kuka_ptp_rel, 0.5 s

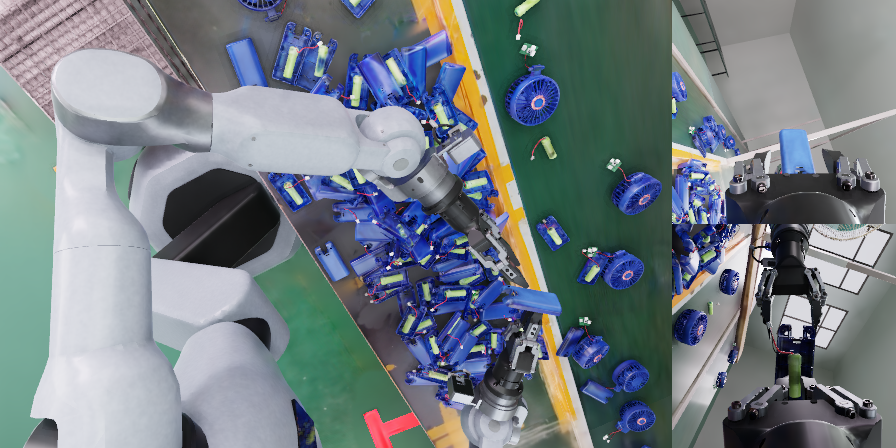R joints 41 25 -114 106 -31 -3 45, 495 -113 258, 54 84 4, -29 14 95, 14. L joints 35 -47 19 -93 -117 27 30, 487 -40 244, 32 -92 23, -28 14 95, 59. Camera 320 470 753, -8 -48 -87, 89 -43 16

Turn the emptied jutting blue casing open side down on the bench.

R: GRIP(0.0)
L: PTP_REL {A1 -9.28, A2 1.89, A3 4.60, A4 -4.98, A5 -3.97, A6 2.19, A7 -14.77}
L: GRIP(60.0)
